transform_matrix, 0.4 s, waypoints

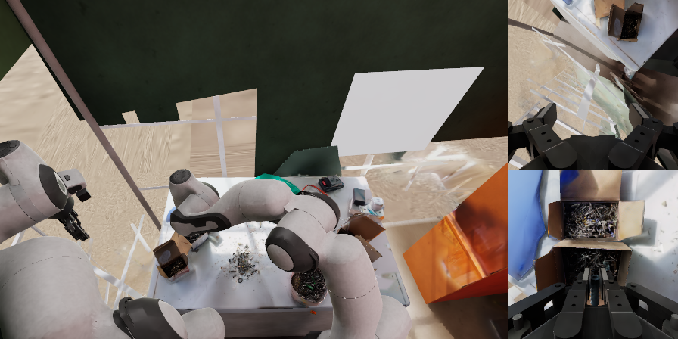R 450 279 99, -1 3 -100, -69 -73 -1, 11. L 300 549 388, 0 0 -100, -77 -64 0, 85. Camera -90 60 1120, 63 -3 -77, -3 -100 2
right matrix: 0.728 -0.686 -0.010 0.450 -0.685 -0.728 0.029 0.279 -0.027 -0.014 -1.000 0.099; gripper: 0.011
left matrix: 0.637 -0.771 -0.003 0.300 -0.771 -0.637 -0.003 0.549 0.000 0.004 -1.000 0.388; gripper: 0.085

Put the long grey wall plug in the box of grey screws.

right matrix: 0.700 -0.714 -0.001 0.463 -0.714 -0.700 0.002 0.285 -0.002 0.000 -1.000 0.103; gripper: 0.000
left matrix: 0.637 -0.771 -0.003 0.300 -0.771 -0.637 -0.002 0.549 0.000 0.004 -1.000 0.388
